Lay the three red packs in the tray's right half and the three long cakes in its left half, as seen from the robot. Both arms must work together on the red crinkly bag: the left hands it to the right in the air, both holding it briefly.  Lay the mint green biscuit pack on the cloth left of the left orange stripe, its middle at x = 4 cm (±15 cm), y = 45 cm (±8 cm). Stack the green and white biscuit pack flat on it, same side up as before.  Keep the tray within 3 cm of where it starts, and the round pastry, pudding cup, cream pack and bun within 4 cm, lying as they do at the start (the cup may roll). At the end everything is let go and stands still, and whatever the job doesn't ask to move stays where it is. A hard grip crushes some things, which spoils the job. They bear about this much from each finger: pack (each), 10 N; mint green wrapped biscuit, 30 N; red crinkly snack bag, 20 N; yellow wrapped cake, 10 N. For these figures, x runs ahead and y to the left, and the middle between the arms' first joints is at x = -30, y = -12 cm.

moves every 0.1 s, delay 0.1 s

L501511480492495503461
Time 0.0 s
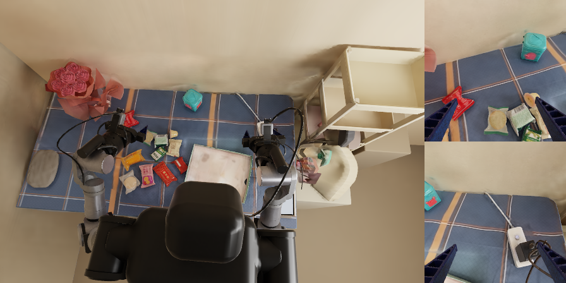C573 R553753343494558582600499508104e555749238 L423754353530558576594498465104e401742243

L502522460483490506461
L506528446475488508475
L505529442471485508494
L506528442469484507500
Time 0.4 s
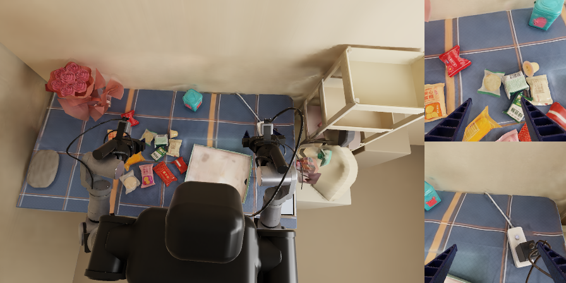C573 R553753343494558582600499508104e555749238 L423765335513580559598498482065e400740244

L506529443467484505500e450456537
L503531444468485503500e445445534
L498535441468484503500e465458526
L498533457477490502500
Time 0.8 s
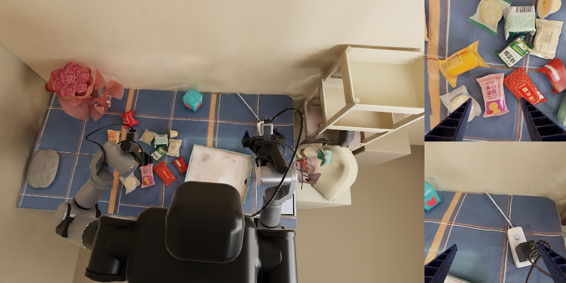C573 R553753343494558582600499508104e555749238 L426777311501598518600498508065e387728254

L500529474486494500500
L501517487493496499500e498497500
L500506495497498500500e495494502
hold
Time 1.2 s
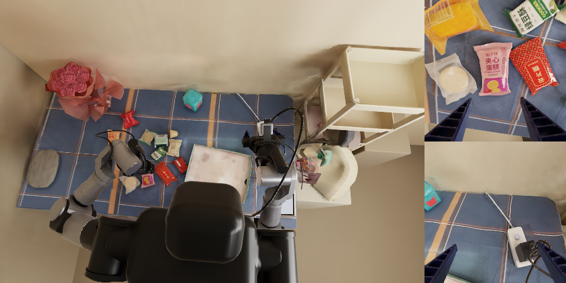C573 R553753343494558582600499508104e555749238 L427786301500600500599500517065e385725256

hold
hold
hold
L499518502
L497536504
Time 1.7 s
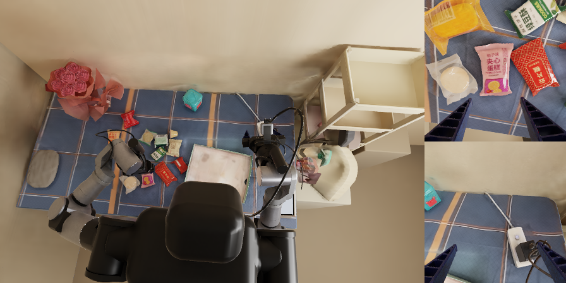C573 R553753343494558582600499508104e555749238 L427788302500600500599500517065e385725257

L497541499e499500496
L498537498e498498499
L498526499500501500495
L500517499500501500495
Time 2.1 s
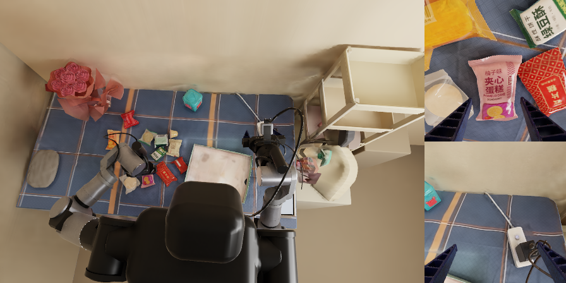C573 R553753343494558582600499508104e555749238 L426802303500600500599500517064e385726256

L500508499500500500494
L500503499500500500494
L500500500500500500494
L500500499500500500494
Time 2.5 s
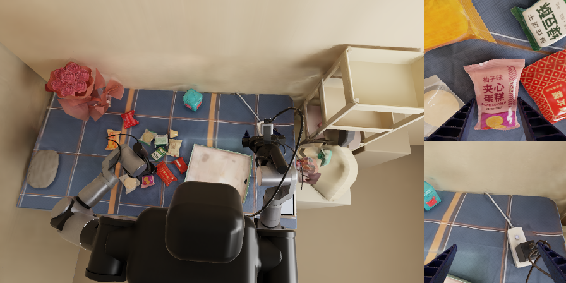C573 R553753343494558582600499508104e555749238 L426805303500600500599500516056e386727255

hold
hold
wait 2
L500482500500500500495
L500465500500500500508
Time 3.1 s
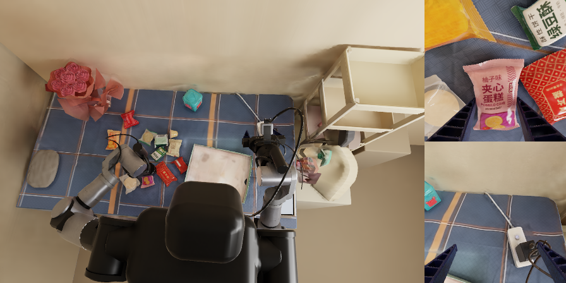C573 R553753343494558582600499508104e555749238 L426804302500600500599500517054e386726256

L513455501501489500500
L527454498501477500500e502492521
L546470495501471499500e515504526
L555486493501469500500
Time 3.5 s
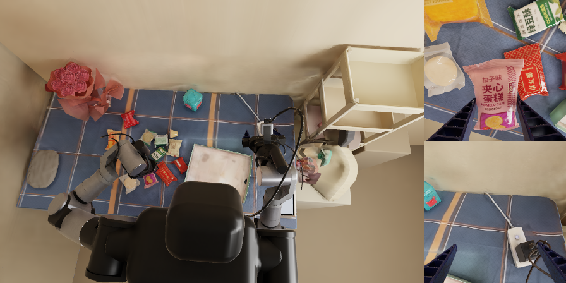C573 R553753343494558582600499508104e555749238 L433788301500600500591500541054e386724261

L562496489500468499500
L562497490501467499500e532505534
L560499490500467500500e534500537
L561499489500468500500
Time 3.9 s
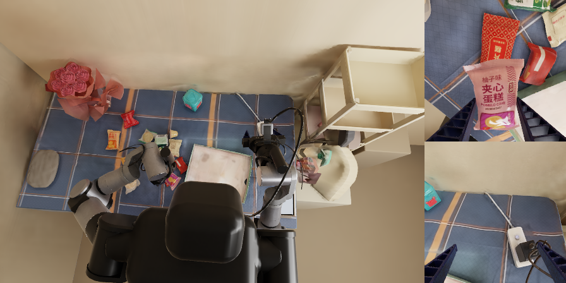C573 R553753343494558582600499508104e555749238 L458786297500600500559500581054e400730272

L560502490500472501500
L558504490500475501500e549503524
L543511493501487500500
L530518495
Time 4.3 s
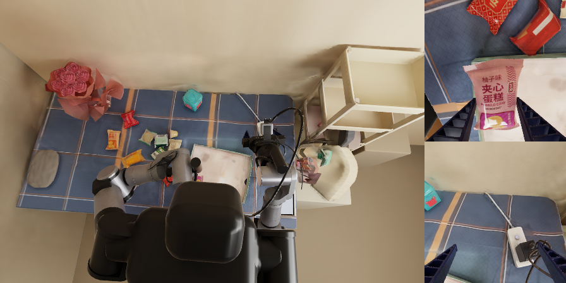C573 R553753343494558582600499508104e555749238 L482787293501600500522500597054e417732283

L514513497e511498506
L504504499e503494508
L499500503
hold
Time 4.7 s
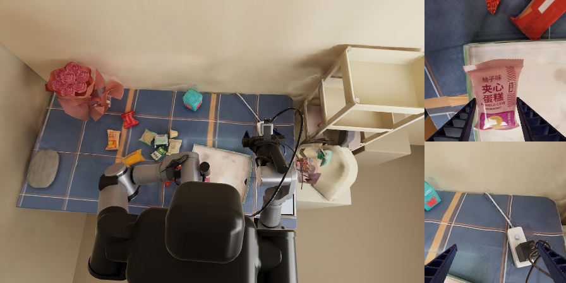C573 R553753343494558582600499508104e555749238 L488791292501600500522500598054e422732284

hold
L501511502
L501523503500501501500
L499528501
L499526499e497496504
